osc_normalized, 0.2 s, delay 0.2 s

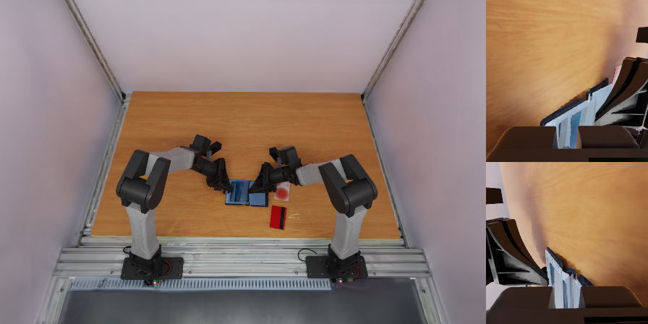R 269 -27 20, 5 86 -51, -6 -51 -86, 2. L 276 52 20, -8 -76 -65, -4 -65 76, 0. Camera -141 14 947, 50 -1 -86, -1 -100 1

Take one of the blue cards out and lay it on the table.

[0.002, -0.005, 0.000, 0.000, -0.001, -0.005, 1.00, 0.002, -0.003, 0.001, -0.004, 0.001, -0.001, 1.00]
